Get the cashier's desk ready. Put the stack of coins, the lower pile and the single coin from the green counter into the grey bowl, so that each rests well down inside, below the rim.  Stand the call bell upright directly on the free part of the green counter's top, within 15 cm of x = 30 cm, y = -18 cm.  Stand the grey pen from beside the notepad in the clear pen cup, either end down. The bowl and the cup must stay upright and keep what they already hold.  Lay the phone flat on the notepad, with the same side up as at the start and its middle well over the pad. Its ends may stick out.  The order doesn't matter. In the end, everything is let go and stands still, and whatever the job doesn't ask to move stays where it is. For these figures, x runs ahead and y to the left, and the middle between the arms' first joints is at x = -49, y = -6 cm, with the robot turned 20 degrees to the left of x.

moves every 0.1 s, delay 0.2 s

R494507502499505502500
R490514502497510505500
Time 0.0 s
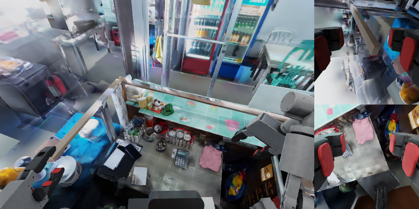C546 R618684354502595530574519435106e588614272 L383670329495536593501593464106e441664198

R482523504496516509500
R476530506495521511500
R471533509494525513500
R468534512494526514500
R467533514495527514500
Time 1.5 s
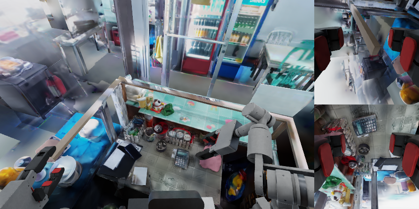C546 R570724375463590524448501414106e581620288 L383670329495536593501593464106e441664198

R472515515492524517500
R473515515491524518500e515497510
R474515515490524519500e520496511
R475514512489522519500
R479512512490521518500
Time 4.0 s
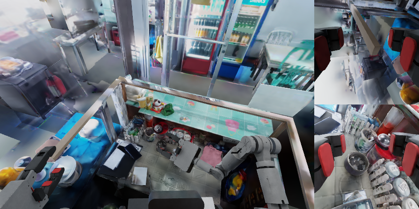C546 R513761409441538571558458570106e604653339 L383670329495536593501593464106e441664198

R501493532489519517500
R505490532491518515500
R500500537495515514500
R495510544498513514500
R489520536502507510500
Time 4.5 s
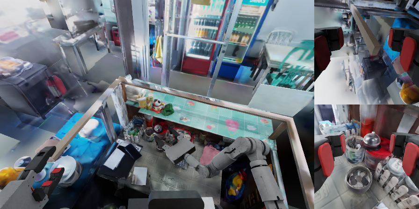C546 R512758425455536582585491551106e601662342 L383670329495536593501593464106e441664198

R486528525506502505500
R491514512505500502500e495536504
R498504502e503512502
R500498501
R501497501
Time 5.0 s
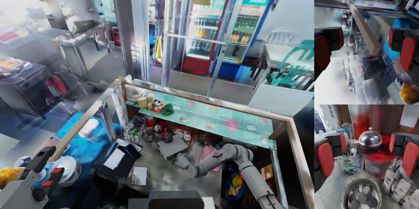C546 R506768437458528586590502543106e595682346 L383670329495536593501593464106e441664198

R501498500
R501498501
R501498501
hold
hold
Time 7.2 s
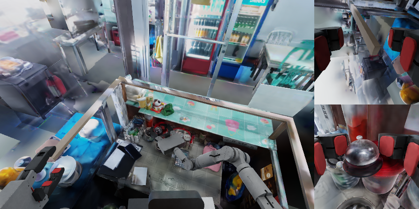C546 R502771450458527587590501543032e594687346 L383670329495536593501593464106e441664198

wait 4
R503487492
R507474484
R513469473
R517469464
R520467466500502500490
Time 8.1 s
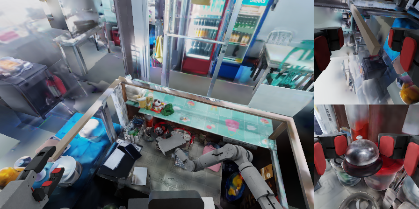C546 R504765444458528586590501544032e596681346 L383670329495536593501593464106e441664198

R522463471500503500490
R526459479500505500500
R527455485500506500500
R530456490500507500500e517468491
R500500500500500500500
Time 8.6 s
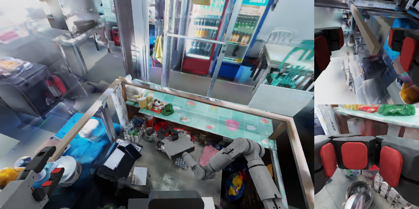C546 R517743428463528589593501538000e603664344 L383670329495536593501593464106e441664198

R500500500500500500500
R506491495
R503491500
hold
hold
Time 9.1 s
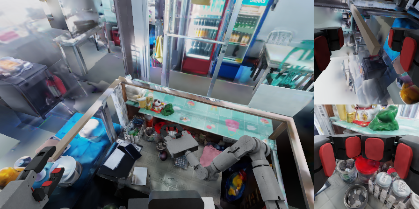C546 R521736428466527590594501535001e606657342 L383670329495536593501593464106e441664198

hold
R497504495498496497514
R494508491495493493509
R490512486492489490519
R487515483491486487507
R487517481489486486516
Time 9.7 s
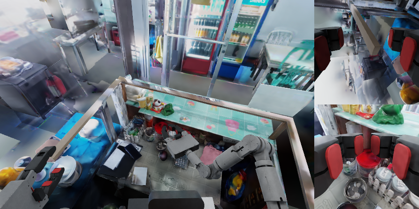C546 R519740425462535586591496542018e609653340 L383670329495536593501593464106e441664198

R489521480488487486520
R489521478487487487517
R490524476485488487520
R493525476484490487518
R495528474484492487521
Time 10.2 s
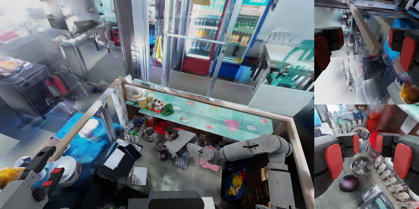C546 R513752413455565562573486567049e608636327 L383670329495536593501593464106e441664198

R498533473482495487519
R501537470480497487517
R505539470480501487517
R508539471480504488516e469536516
R510534477484504490512e489534525
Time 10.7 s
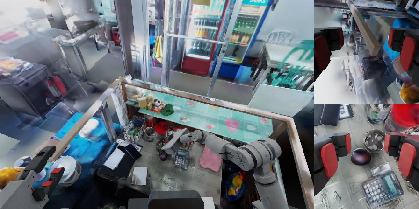C546 R513768401470589533566494575094e578634314 L383670329495536593501593464106e441664198

R511526485488503492507
R507517488493501496500
R502504498
hold
hold
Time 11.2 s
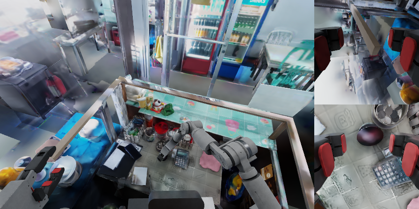C546 R517780392482597516569501573106e570647321 L383670329495536593501593464106e441664198

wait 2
R498510504500499500500
R497520507500497500500
R497524507500497500500
R497525508500497500500
R497523505e508517517
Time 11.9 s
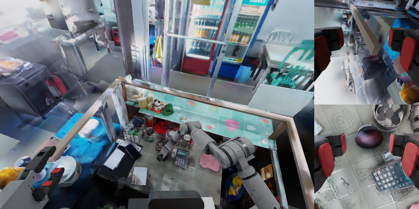C546 R515785395481597516567501574106e570651323 L383670329495536593501593464106e441664198

R497518503e509512514
R499515504
R498514503
R498509501500500500460
R500502500500500500460
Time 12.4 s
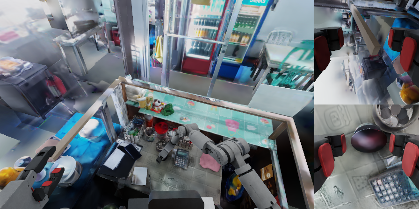C546 R514795397481597516565501576106e572659329 L383670329495536593501593464106e441664198

R500500500500500500460
R499500500500500500460
R500500500500500500460
R500500500500500500460
R500500500500500500460
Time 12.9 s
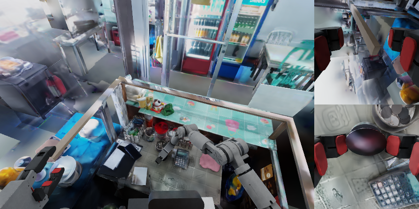C546 R513797397481597516565501576055e572660329 L383670329495536593501593464106e441664198

R500500500500500500460
R500500500500500500460
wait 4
R500496492501500501490
R500491483502501502490
R498491484507502507490
R497495483511503511490e532459493
R495490491514505513490
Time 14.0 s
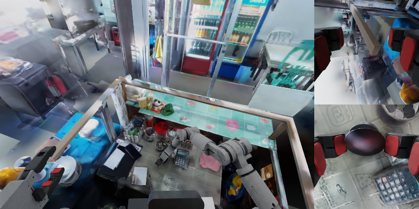C546 R514796392478596518566501575054e574653327 L383670329495536593501593464106e441664198

R495492487513504513490
R497494487513504512490
R500497484513505512490
R500495489514506513490
R500498484513505512490
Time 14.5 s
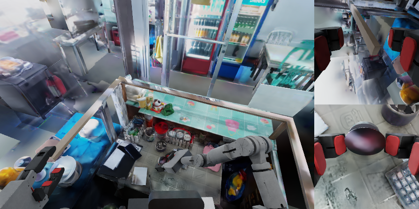C546 R513794384461582541571499570054e593646332 L383670329495536593501593464106e441664198

R500499483514504511490e481555518
R502499485515505511490e471568513
R502500483514505512490
R502501482514505512490
R502501480514505511490
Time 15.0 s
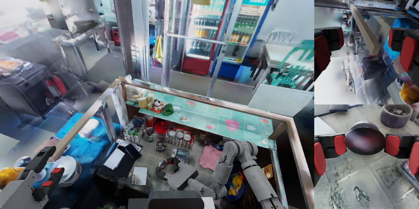C546 R514793374449556566578498562054e590680341 L383670329495536593501593464106e441664198

R504499483515505510490e498598480
R505503480514506510490e508596472
R505503481514506511490
R504502484511504509490
R503504484508503507490
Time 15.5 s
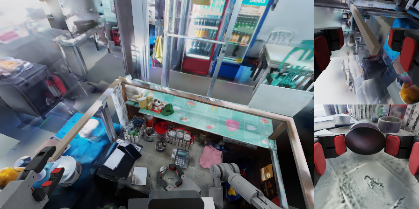C546 R516794366449525582585499553054e585723332 L383670329495536593501593464106e441664198

R502501493505502504490e508525483
R500501497e509510496
hold
hold
hold
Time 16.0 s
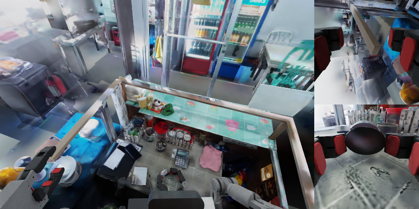C546 R517794362450515585586501551054e586738322 L383670329495536593501593464106e441664198

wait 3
R501504500
R500508500
R501509498
R502507496e511509497
R503505496e513510497
R503505495
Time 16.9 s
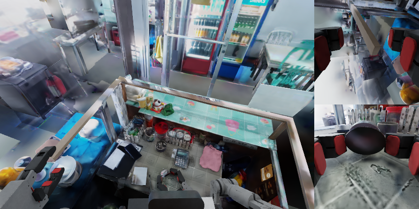C546 R517797361450514585586501551054e587740321 L383670329495536593501593464106e441664198

R502503497
R501502499
R500502500
hold
R501502499
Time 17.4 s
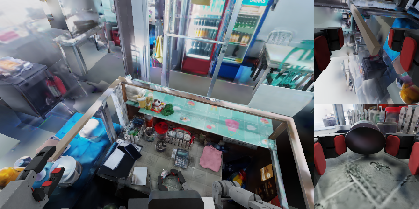C546 R518797361450513585586501551054e590744319 L383670329495536593501593464106e441664198

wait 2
R501502498502500501490
R502502497504500502490
R503503496504500502490
R503503495504500502490
R503502494503500501538e509512490
R504501493501500500538e510509494
R504500493500500500540
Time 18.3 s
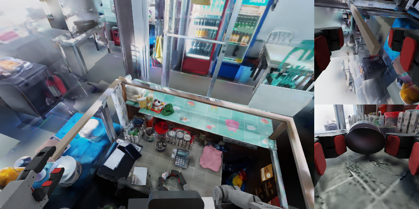C546 R519797359449505586586501551054e591747315 L383670329495536593501593464106e441664198

R504499494500500500520
R502499496500500500526
R501500499500500500505
hold
hold
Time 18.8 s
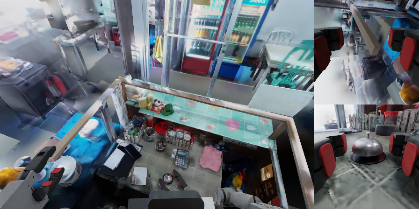C546 R520798356449506586586501551106e593749313 L383670329495536593501593464106e441664198

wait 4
R499500500496500498500
R499500501493500496500
R500499502491500495500
R500499504491500495500
R499500504493500496500e508488516
R498500506495500497500e509491512
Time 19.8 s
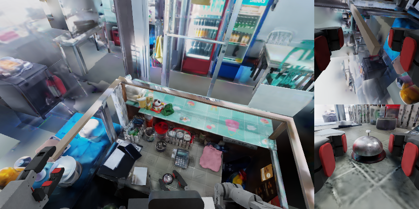C546 R521799356450518584586501551105e593745319 L383670329495536593501593464106e441664198

R498500504497500499460
R500501501499500500460
R500500500500500500460
R500500500500500500460
R500500500500500500460
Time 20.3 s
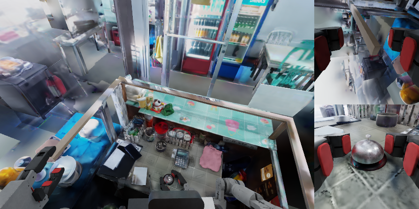C546 R520798357450525583586501551058e595741324 L383670329495536593501593464106e441664198

R500500500500500500478
R500500500500500500487
R500500500500500500487
R500500500500500500487
hold
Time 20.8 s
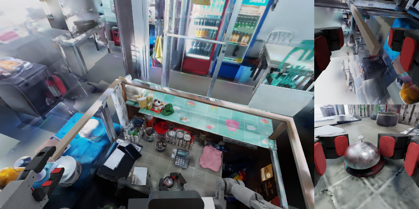C546 R520799357450526583586501551022e595741324 L383670329495536593501593464106e441664198

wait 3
R500500500500500500540
R500500500500500500540
R500500500500500500540
R500500500500500500540
R500500500500500500540
R500500500500500500517
R500500500500500500519
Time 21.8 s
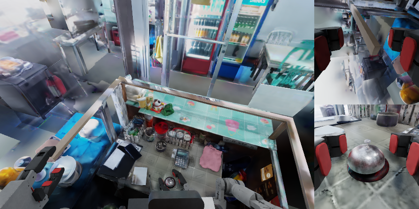C546 R520799357450526583586501551092e595741324 L383670329495536593501593464106e441664198

R500500500500500500505
hold
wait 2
R502500497503500501500
R503500495505500503500
R503500494506500504500
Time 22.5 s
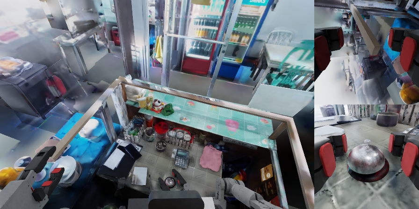C546 R520798357451523584586500551105e595742323 L383670329495536593501593464106e441664198

R503500493506500503500
R502500496503500502500
hold
hold
hold
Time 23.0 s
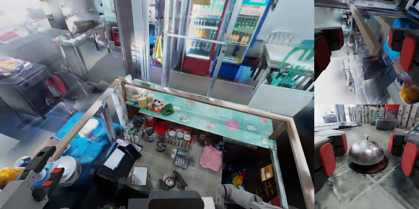C546 R521799355449516585586501551105e596747317 L383670329495536593501593464106e441664198

R503500494
R506500488
R507500486
R507500486
R504501492500500500460
R501501498500500500460e506503498
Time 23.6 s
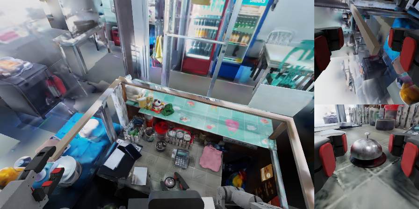C546 R524798351450515585586501551105e596749315 L383670329495536593501593464106e441664198

R500500500500500500460e505502499
R500500500500500500460
R500500500500500500460
R500500500500500500469
R500500500500500500476
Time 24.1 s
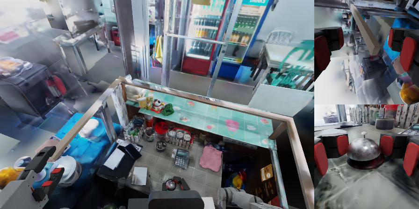C546 R524799349449515585586501551033e598751313 L383670329495536593501593464106e441664198

R500500500500500500476
R500500500500500500476
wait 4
R500496500
R500493500
R500496500
hold
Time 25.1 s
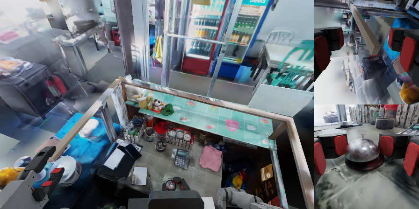C546 R525798349449516585586501551033e598750314 L383670329495536593501593464106e441664198

hold
hold
R500488510
R500477521499500499490
R500475534498500498490
R501478542
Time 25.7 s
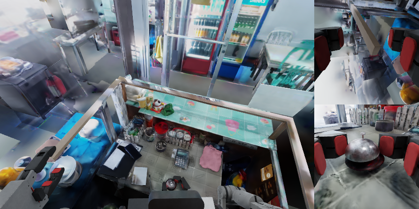C546 R524793353449517585586501551033e599745320 L383670329495536593501593464106e441664198

R501479545498500499490e521464535
R501479545497500498490e524460533
R501479544497500498490
R501479544
R502478545498500498490
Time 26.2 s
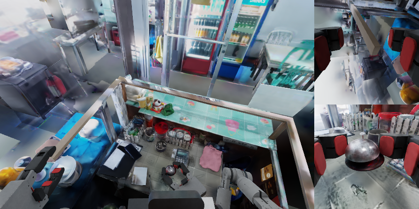C546 R524781376450522584586501551033e606725337 L383670329495536593501593464106e441664198

R502478545497500498490
R503475542498502499490
R504470541499503499490
R506465537499505499490
R507462533499506499490
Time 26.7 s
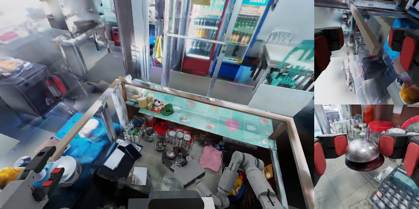C546 R525771397452526584587500550033e614702346 L383670329495536593501593464106e441664198

R509462527500508500490
R511459523500510500490e499478501
R511456520500511500490
R512457517501511500490
R515457517501511500490
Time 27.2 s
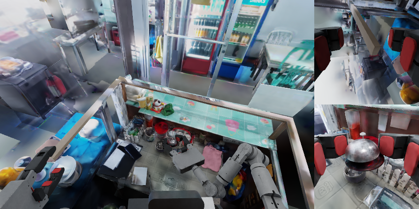C546 R530748413467528590594501535033e616684348 L383670329495536593501593464106e441664198

R517459518501511500490
R524464520501513500490
R531471520501513500490
R538481521502513500490
R541489522503513500490
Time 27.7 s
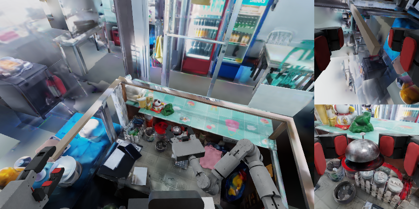C546 R540727422487526596599500514033e612675347 L383670329495536593501593464106e441664198

R543496520502512500490
R545501519502510500490
R545502520502510500490
R545503520502511500490
R545503519502511500490
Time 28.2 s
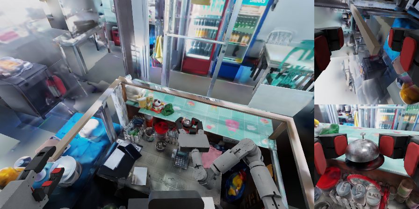C546 R563725434508521597600500492033e614675347 L383670329495536593501593464106e441664198

R545503519502510500490
R545503519502511499490
R545503519502511499490
R538508519502509500490
R529513519502506500490
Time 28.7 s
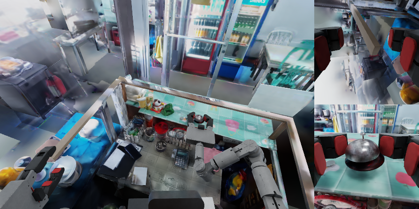C546 R587726445527517595596500472033e619679348 L383670329495536593501593464106e441664198

R517516513501503500490
R505517507
R501510503500500500540
R500503500500500500540
R500499500500500500540
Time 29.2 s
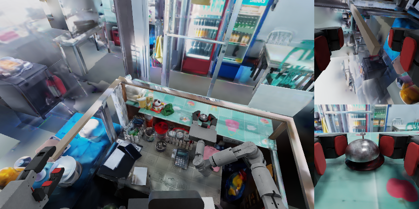C546 R595733451533515593594500467033e620683348 L383670329495536593501593464106e441664198

R500500500500500500539
R500500500500500500540
R500500500500500500510
hold
R500500500500500500505
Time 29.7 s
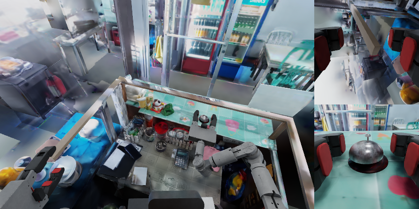C546 R595733451533516593594500467104e620683348 L383670329495536593501593464106e441664198

hold
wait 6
R498484494
R495467488
R480466484499498499500
R466472481497496497500
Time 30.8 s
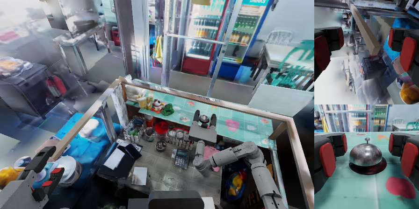C546 R594726449533515593594500467106e618680348 L383670329495536593501593464106e441664198

R454482481497494496500
R447492481496492495500
R447496481496491494500
R448498480497491493500
R448504477498487488500
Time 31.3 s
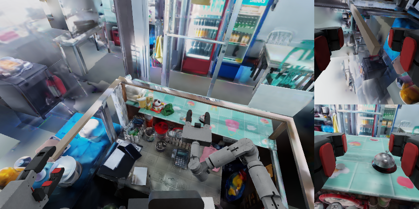C546 R571718438523519596597491479106e609673347 L383670329495536593501593464106e441664198

R450510474499483484500e483493496
R455516472501480480500
R461523471502478477500
R465524472503476477500
R471528472504476476500
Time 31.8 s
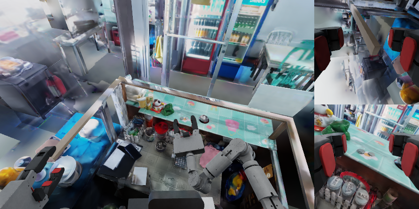C546 R546724424496516599591460510106e600669345 L383670329495536593501593464106e441664198

R472527472504476476500
R472527473504476475500
R472526473504476476500
R472527472504476476500e505480493
R470527470504475477500e504477491
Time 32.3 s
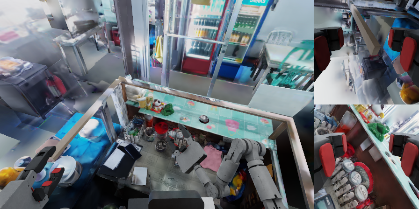C546 R532737411463517591558427537106e600664343 L383670329495536593501593464106e441664198

R469527470504475478500
R468528468504474478500
R468528468504473478500
R464526466504473480500
R465528466504474481500
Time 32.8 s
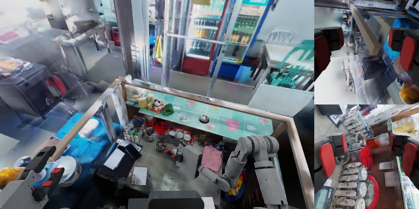C546 R516752395435533569502410544106e600651337 L383670329495536593501593464106e441664198

R464526465503474484500
R463525465502474486500
R462523464502474488500
R462523464501474488500e493501500
R463522465501475489500e488505501
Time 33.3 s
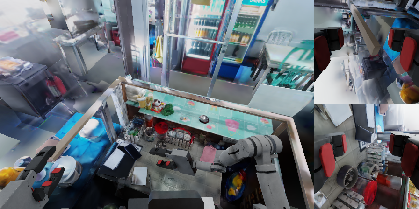C546 R496765376422551536457414528106e593641329 L383670329495536593501593464106e441664198

R464522464501476490500
R473527472501484493500
R481533477501491496500
R490520487500496499500e500516511
R497506496e508506508
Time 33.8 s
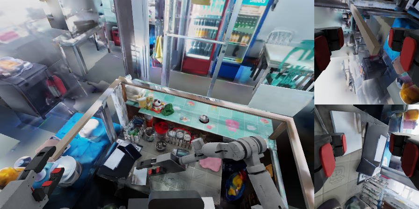C546 R478777359423563507437422506106e583645328 L383670329495536593501593464106e441664198

hold
hold
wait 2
R502509502
R504519505
R503517503
